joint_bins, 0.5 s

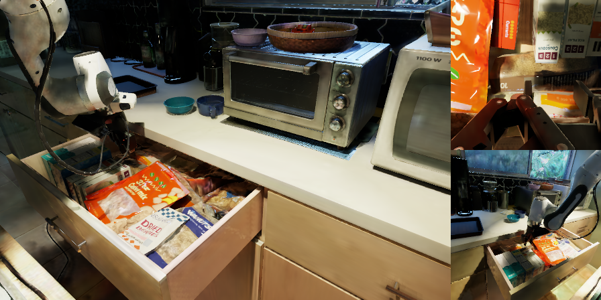R joints 5 23 16 -129 -30 159 49, 532 216 177, 17 -2 -98, 6 100 -1, 50. Camera 31 -589 673, 69 53 -49, 60 -80 -3

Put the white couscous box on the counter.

137 144 115 132 115 142 141 144
